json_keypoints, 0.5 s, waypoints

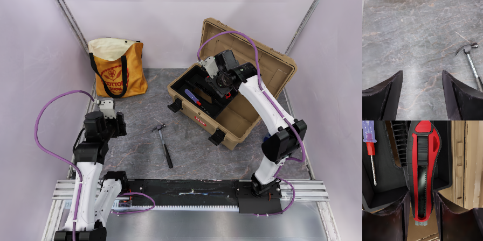R 384 -142 248, 55 16 -82, 64 -72 29, 35. L 229 310 213, 84 2 -55, 2 -100 0, 56. Camera -166 9 954, 49 3 -87, 1 -100 -3
{"right": {"points": [318.3, -160.7, 346.2, 366.7, -122.5, 239.7, 401.5, -161.6, 255.5]}, "left": {"points": [128.2, 307.7, 278.4, 229.4, 271.6, 212.8, 228.2, 347.5, 213.1]}}

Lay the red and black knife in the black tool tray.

{"right": {"points": [399.1, -176.7, 313.1, 423.5, -132.5, 202.0, 455.9, -162.6, 206.0]}, "left": {"points": [128.2, 307.9, 278.3, 229.3, 271.4, 212.8, 228.2, 347.8, 213.1]}}
